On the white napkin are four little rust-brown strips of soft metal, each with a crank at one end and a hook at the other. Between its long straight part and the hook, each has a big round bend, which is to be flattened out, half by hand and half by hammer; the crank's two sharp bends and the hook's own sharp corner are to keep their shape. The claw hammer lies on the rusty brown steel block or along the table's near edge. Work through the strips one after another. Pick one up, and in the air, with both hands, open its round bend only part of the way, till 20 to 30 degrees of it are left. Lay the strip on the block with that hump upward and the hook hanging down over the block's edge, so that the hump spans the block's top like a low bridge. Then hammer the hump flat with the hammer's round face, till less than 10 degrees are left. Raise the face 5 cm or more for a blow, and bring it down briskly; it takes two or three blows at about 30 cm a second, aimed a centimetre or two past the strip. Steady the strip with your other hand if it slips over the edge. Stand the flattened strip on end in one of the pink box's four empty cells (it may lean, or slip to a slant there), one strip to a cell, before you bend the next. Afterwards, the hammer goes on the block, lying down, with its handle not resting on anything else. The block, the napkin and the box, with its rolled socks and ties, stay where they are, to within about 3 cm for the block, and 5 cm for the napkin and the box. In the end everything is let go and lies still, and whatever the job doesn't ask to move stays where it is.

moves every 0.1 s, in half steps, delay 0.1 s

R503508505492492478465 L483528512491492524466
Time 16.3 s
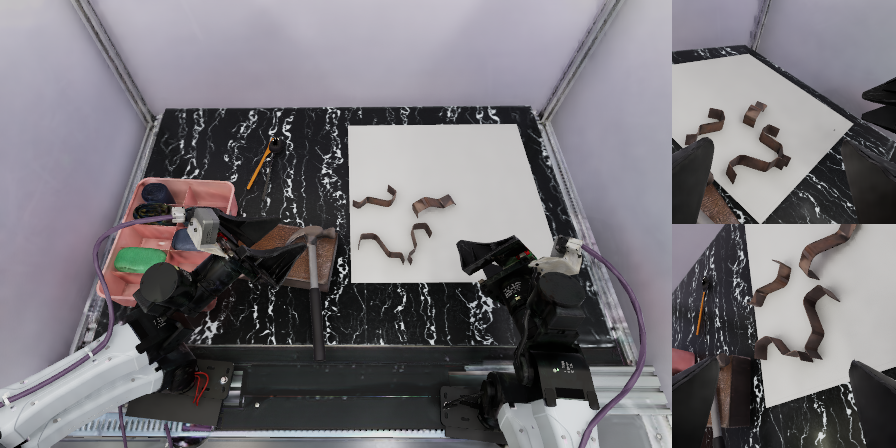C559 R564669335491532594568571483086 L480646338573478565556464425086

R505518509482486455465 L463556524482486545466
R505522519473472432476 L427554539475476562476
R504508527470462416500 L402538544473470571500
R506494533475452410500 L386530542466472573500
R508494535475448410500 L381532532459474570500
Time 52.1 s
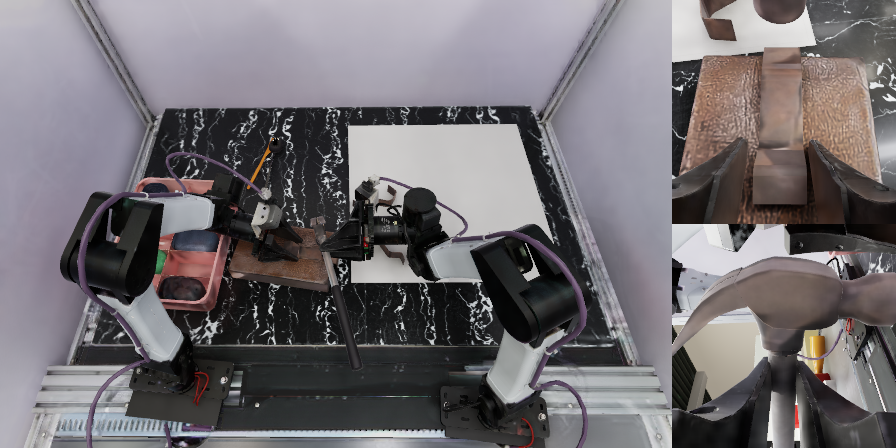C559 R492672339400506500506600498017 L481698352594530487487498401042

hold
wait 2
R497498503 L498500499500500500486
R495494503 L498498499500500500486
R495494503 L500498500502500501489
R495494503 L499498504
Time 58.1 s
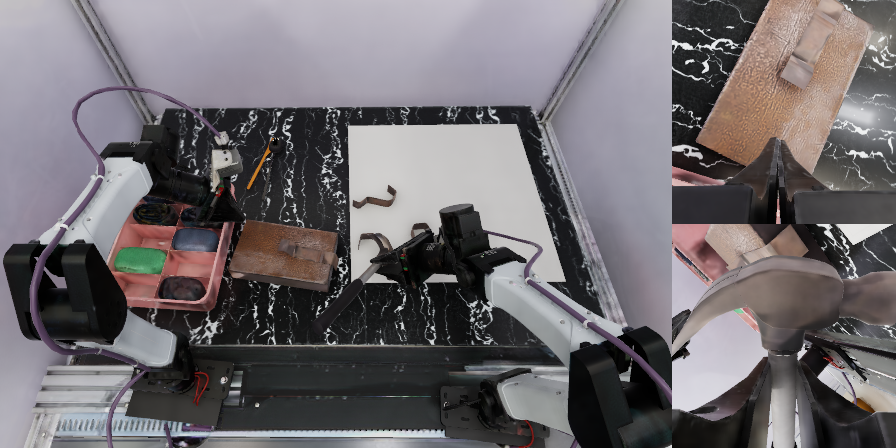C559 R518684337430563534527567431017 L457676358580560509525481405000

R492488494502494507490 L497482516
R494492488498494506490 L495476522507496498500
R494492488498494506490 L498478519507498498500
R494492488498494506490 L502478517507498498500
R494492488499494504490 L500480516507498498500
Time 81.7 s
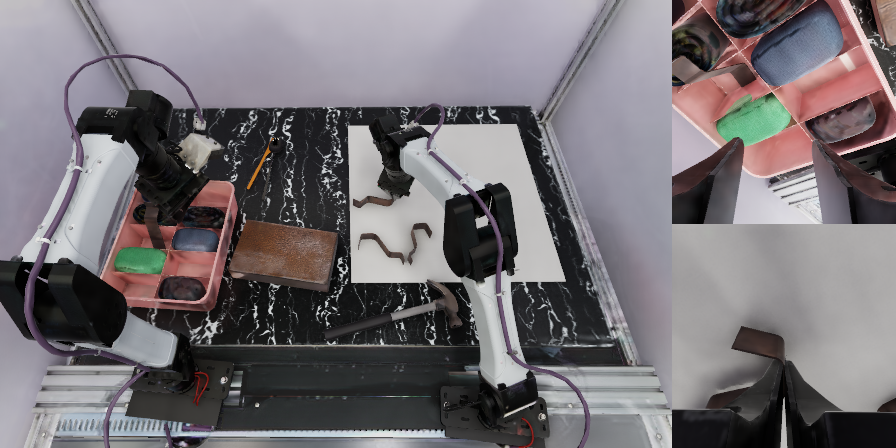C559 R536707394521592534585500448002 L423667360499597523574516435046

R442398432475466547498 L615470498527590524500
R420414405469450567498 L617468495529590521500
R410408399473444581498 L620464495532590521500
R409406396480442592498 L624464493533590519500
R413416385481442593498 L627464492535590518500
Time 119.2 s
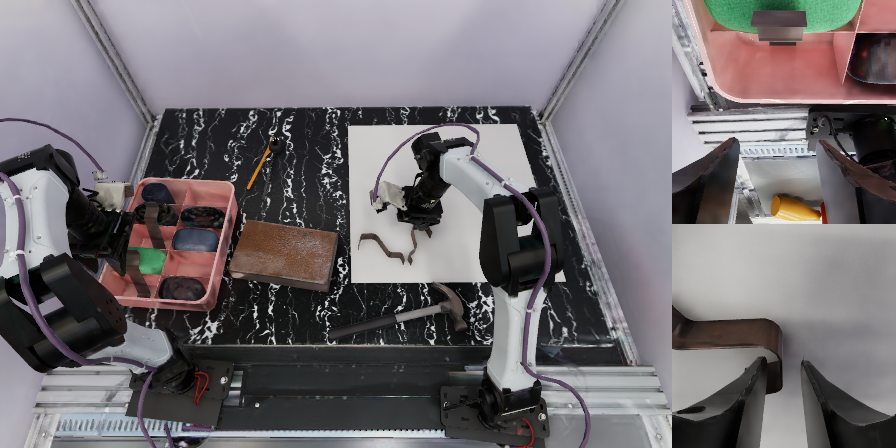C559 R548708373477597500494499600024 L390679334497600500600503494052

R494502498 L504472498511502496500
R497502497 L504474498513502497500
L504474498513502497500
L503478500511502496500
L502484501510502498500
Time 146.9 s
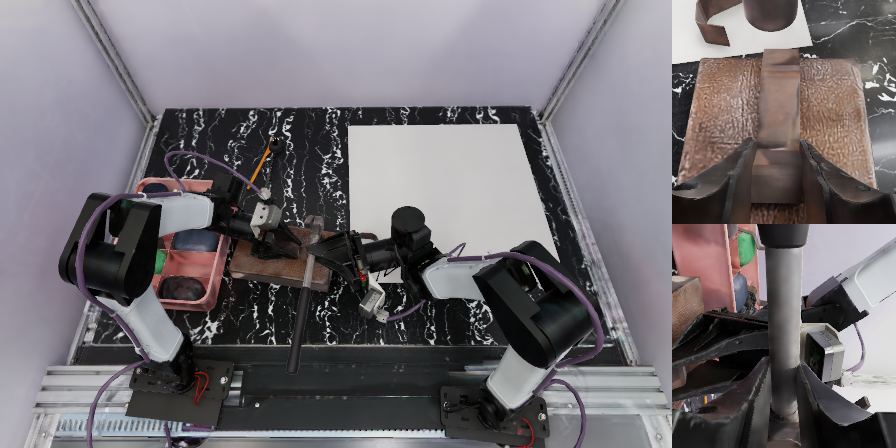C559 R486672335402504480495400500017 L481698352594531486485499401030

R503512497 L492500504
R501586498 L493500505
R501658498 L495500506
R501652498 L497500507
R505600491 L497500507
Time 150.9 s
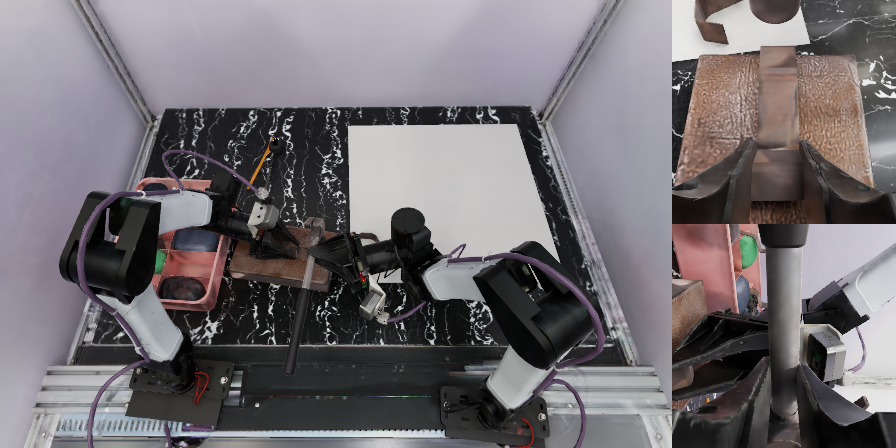C559 R487673335402505479495400502017 L480697352594530485485498401029

R601514489448532466490 L500458487489498501490
R601552484434544454490 L498426483484496507490
R593598483419552445490 L496396479480494509490
R590632481409556437490 L473388499466478526490
R597646476406558432490 L445398514452464543490
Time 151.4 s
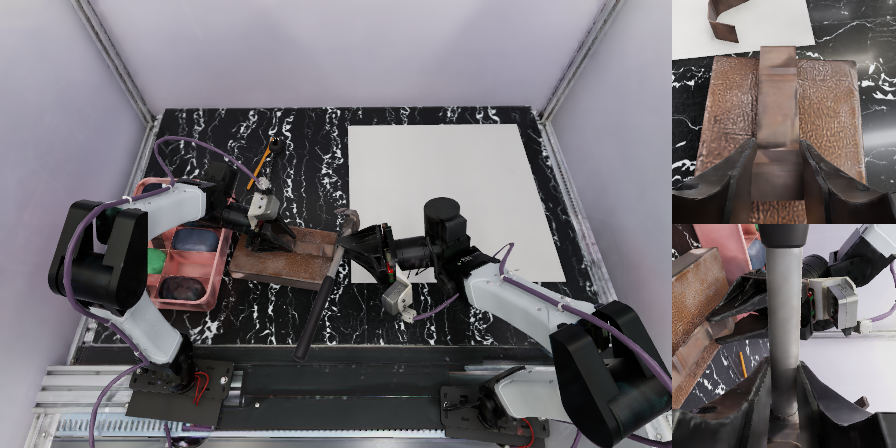C559 R501667336401516496483404523017 L478690354592538489489497401029

R606642468407558430490 L423418525440448555490
R611628461413558429490 L405432528435438558490
R613608455419556429490 L401442517435428555490
R613588455423554430490 L402448513437424552490
R617574451429552429490 L402462510440420549490
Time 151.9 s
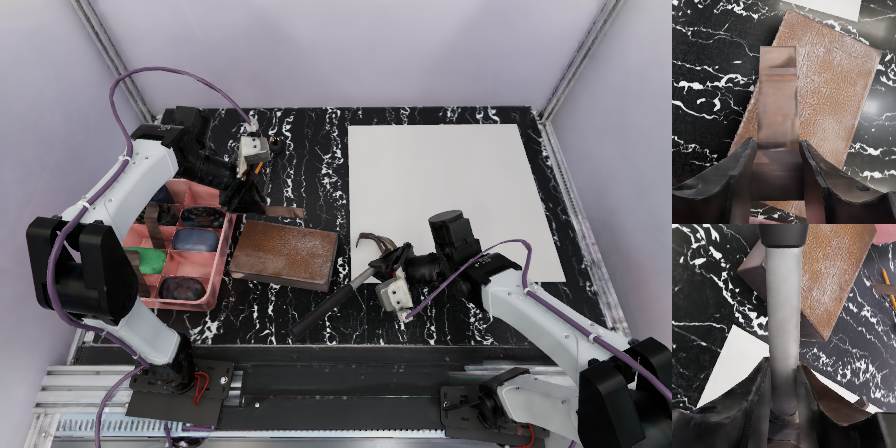C559 R517686333417554511468435569017 L464672367575566508526482405029

R623572443428552426490 L402468513444418547490
R625572434430550425490 L402476516448416545490
R629572430428548421490 L401480517451414545490
R618580434435542427490 L401486517458412543490
R609584439442536432490 L400492519462410541490
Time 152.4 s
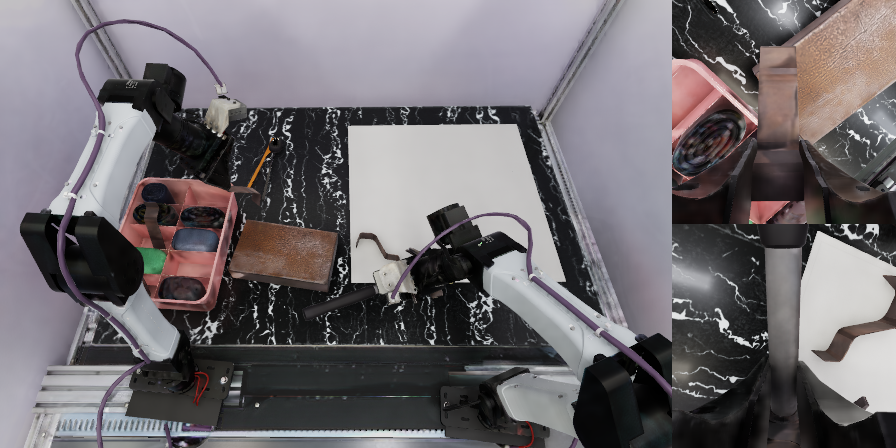C559 R534694330446583510472471591017 L444665377542588521574480436029

R580588446457526452490 L402496519470408540490
R552588455468516469490 L404494523478408536490
R538574456477510481490 L425500519485426529490
R533570450476508485490 L443504516491442521490
R536562439474508484490 L469508506492464509490
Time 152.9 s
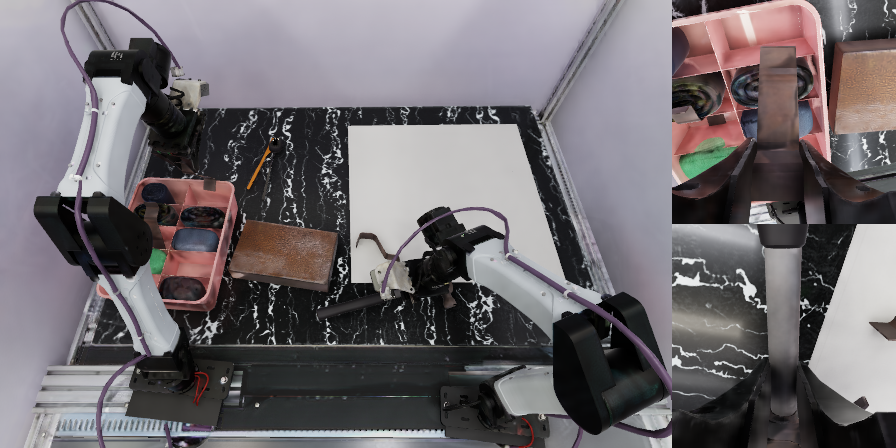C559 R540706330462592504477486596017 L424663385506597524598499481029

R536556437471508485490 L490508497493480502490
R536544437474506484490 L501504496495490496490
R536538437473506486490 L505504497497494495490
R536532437474506484490 L507504498498496493490
R536532437473506486490 L507504498498496493490
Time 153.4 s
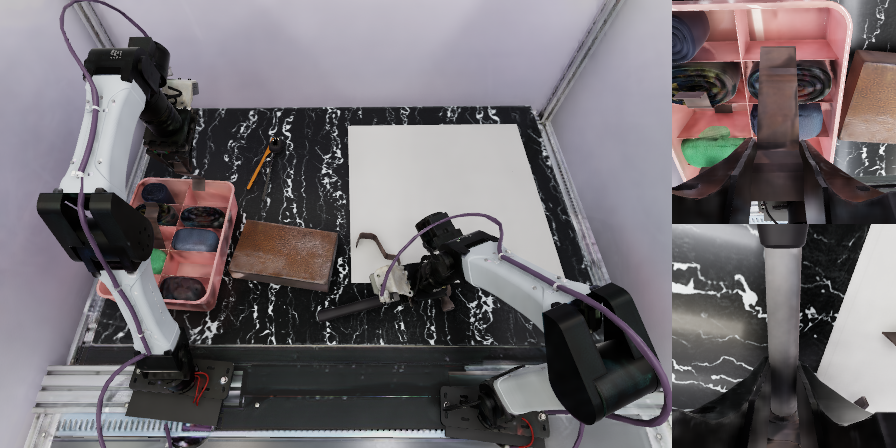C559 R541709330462592504478486597017 L421663385499597523600503492029

R537532435471506485490 L507504498497498495490
R537532435471506485490 L507502498
R535528438473506486490 L507502498
R529518449477506487490 L508502499
R520508462483504492490 L507500498
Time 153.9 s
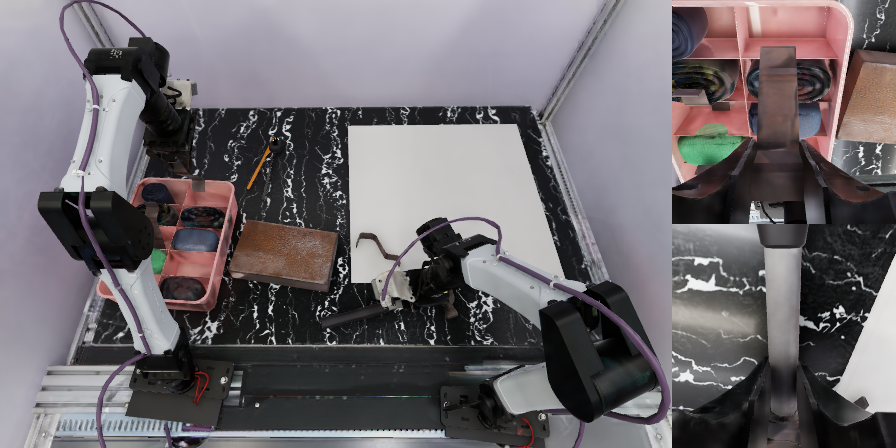C559 R543712326465594500479492597017 L421664385499598521600502494029

R514504473488502493490 L506500499
R512504479491500495490 L503500500
R511504480491500495490 L503500500
R509504482493500497490
R507504485494500495490
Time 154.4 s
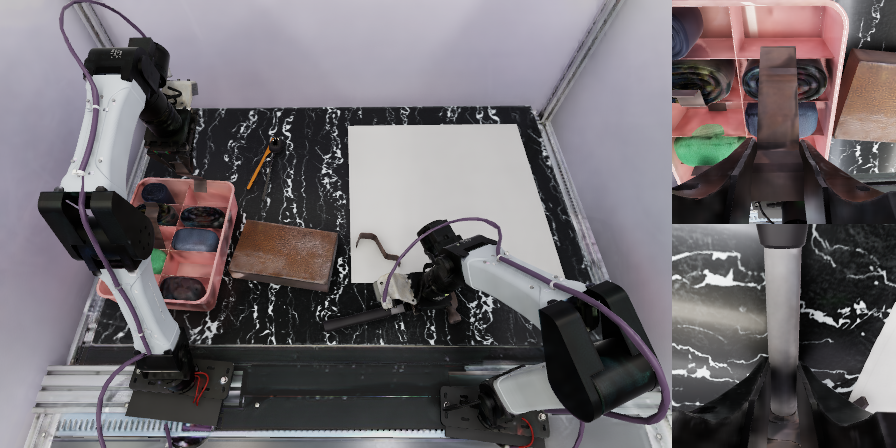C559 R544713324466594497480496598017 L421664385500598521600501494029

R506502487
R506502489
R506502489
R505502491
R502502494
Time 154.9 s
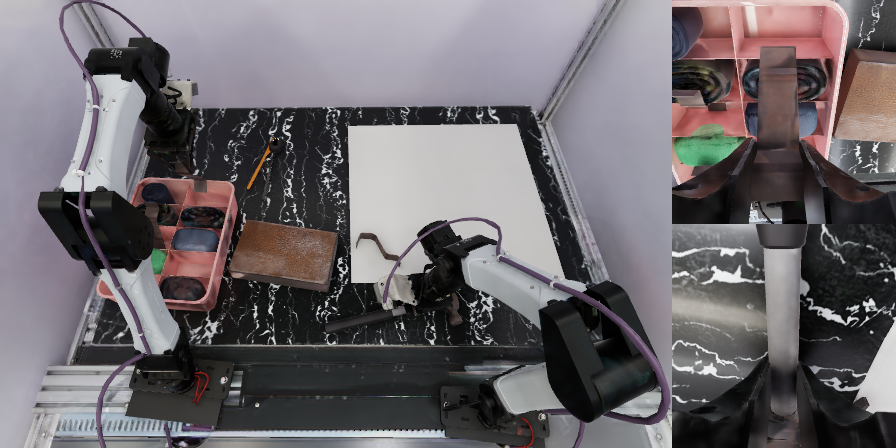C559 R545713323467594496480498598017 L421664385500598521600501494029

R501502496
hold
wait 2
R501502498500500500540 L498528509492498501490
R501502498500500500540 L496556517483498502490
R500502500500500500539 L495592525475498503490
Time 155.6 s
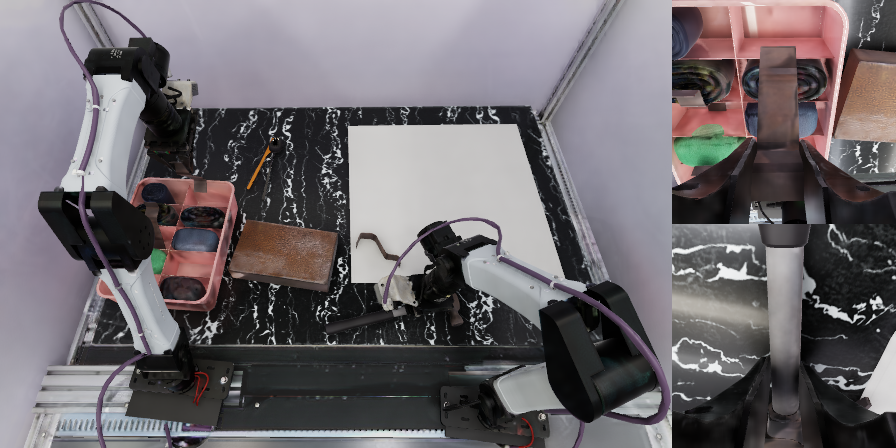C559 R546713321469595494481500598037 L421665385500598520600501494029

R490500515506500505507 L497618529469498503490
R494486508503500503500 L498610524472498503490
R497470500499500502500 L496596520476498504490
R493430512500504500500 L497568513483498505490
R487388528504508501500 L497546510491498505490
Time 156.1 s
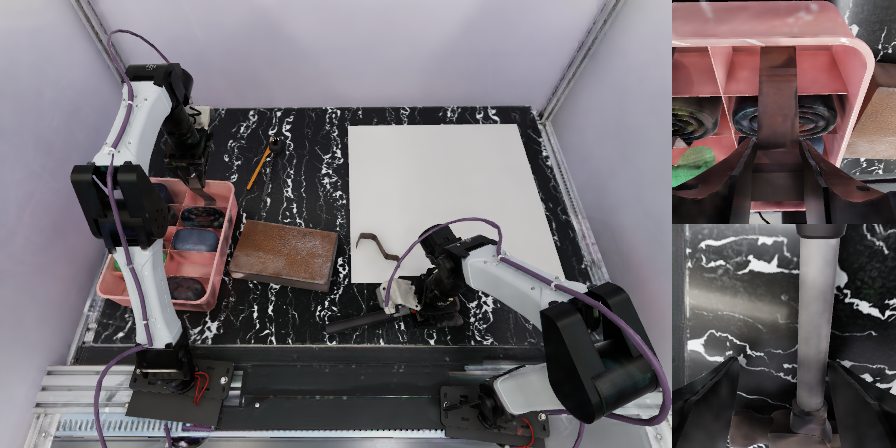C559 R547712318472595488481506598060 L421685388500600500600500494029

R457386594514518501500 L495520509
R436406636517524501500 L497506507
R424446657513530497500 L496504505
R420470659509532495500 L497504503
R419476661511532496500 L497504503
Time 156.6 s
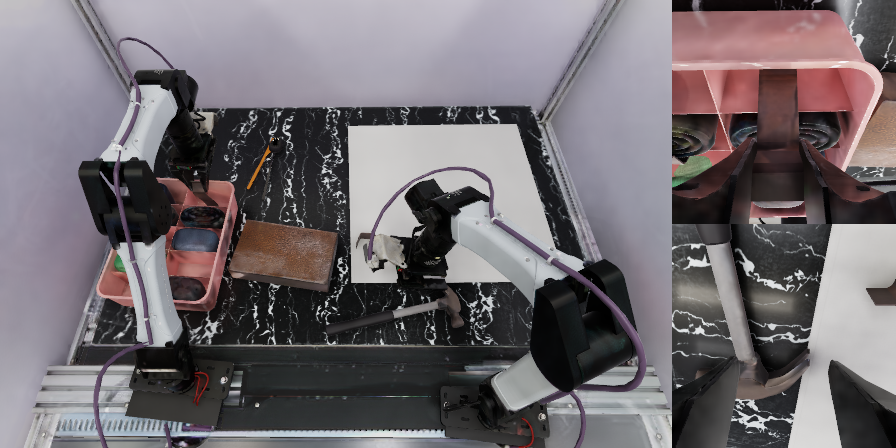C559 R540697335476597492493506600060 L421689389500600498600500494029

R415474663513532497500 L497504503
R418476652516526503500 L497504503
R425480634517520504500 L499502502
R448482587515512507500
R464480554515506507500
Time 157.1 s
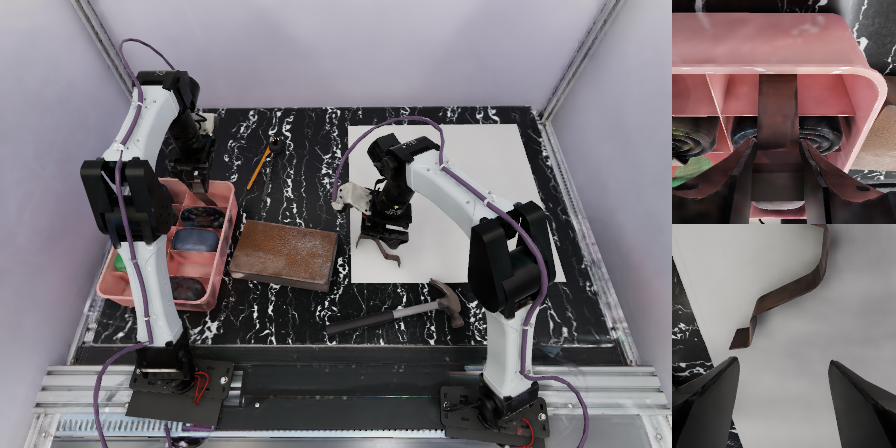C559 R528697361480598498510504599060 L421690389499600497600501495029

R476480530514502509500
R476480527514500509500
R474478533515498510500
R474478533517498511500
R475480531515498510500
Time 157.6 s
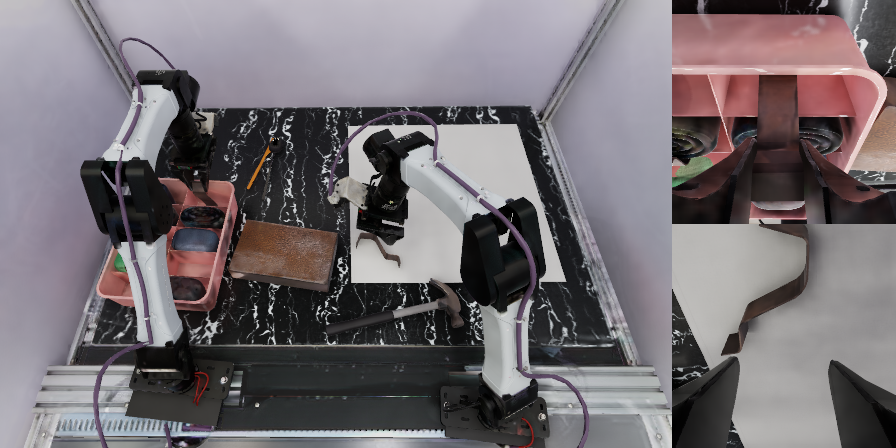C559 R527696362482598498513505599060 L421690390498600498600502495029

R480486525512498510500
R484488520509498508500
R489490514506498505500
R492492507
R494496501
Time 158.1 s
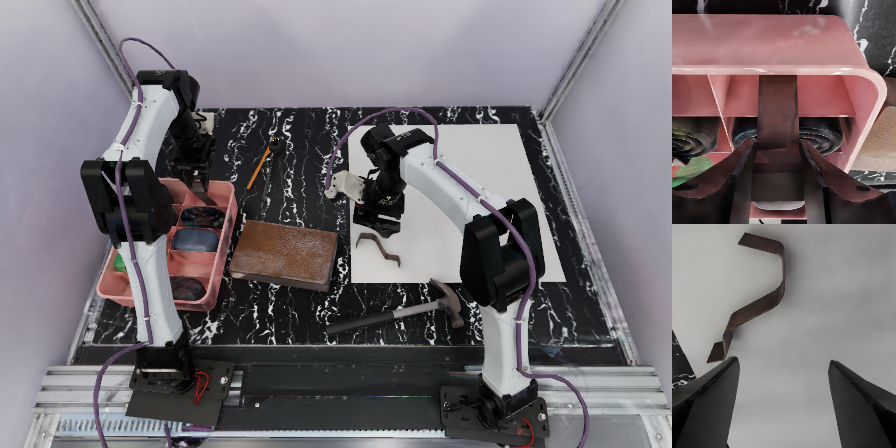C559 R525695366479598503512499599060 L421690390498600498600502495029

R498500496
R498502496
hold
hold
hold
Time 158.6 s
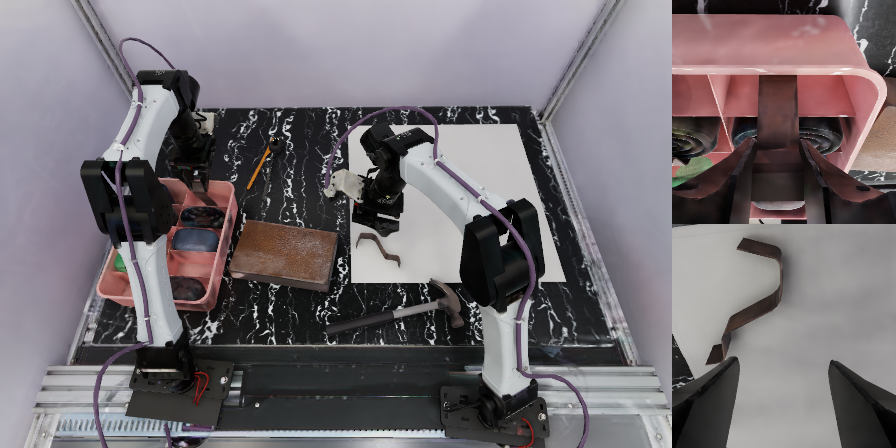C559 R524694366478597504512499599060 L421690390498600498600502495029

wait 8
R483510499499500502464 L500500500500500500524
R462518500499498502464 L500500500500500500524
R449538502500498503474 L500500500500500500522
R442558507
R459566513 L499472494510500498500
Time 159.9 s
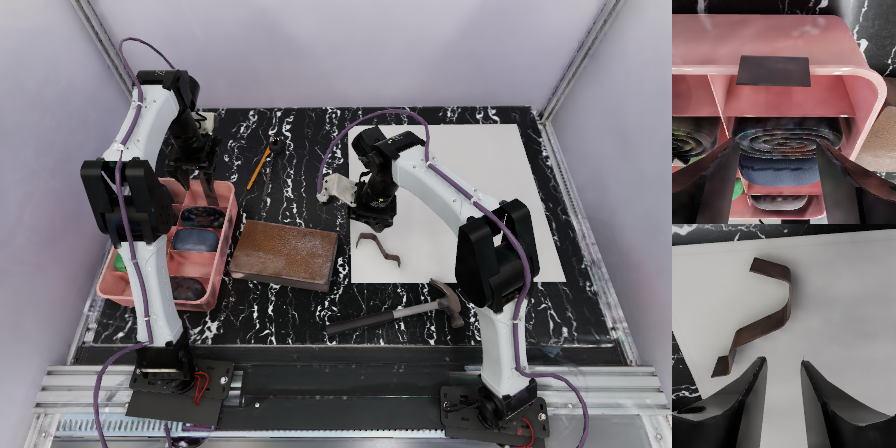C559 R520696365477597503508499600024 L421690390498600498600502495052

R477564512499506502500 L498450490517500498500
R492556509499508502500 L497434485523500498500
R499544504497508500500 L497442487520500498500
R500538503497508500500 L498452490520500498500
R500532503496506499500 L499470494514500499500
